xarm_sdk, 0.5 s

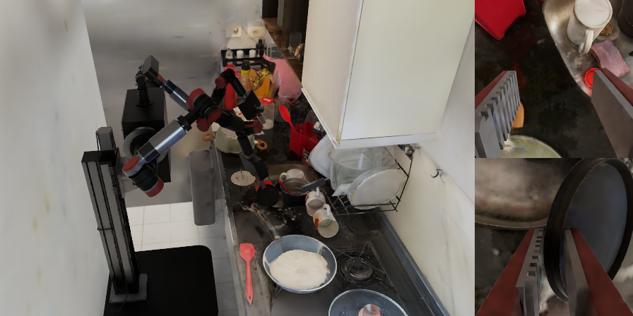R 466 -147 101, 34 -8 -94, 32 -93 19, 11. L 529 207 204, 51 -23 -83, -42 -91 -1, 40. Camera 154 -1553 1226, 12 82 -56, 99 -14 0
right.set_servo_cartesian([466.2, -147.5, 100.9, 168.4, -16.9, 22.2])
right.set_gripper_position(128)
left.set_servo_cartesian([529.2, 206.5, 204.0, -179.3, -34.0, -25.0])
left.set_gripper_position(481)

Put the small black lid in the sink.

right.set_servo_cartesian([462.2, -1.0, 102.3, 185.1, -24.6, 37.4])
right.set_gripper_position(0)
left.set_servo_cartesian([529.2, 206.6, 204.1, -179.3, -34.0, -25.0])
left.set_gripper_position(477)
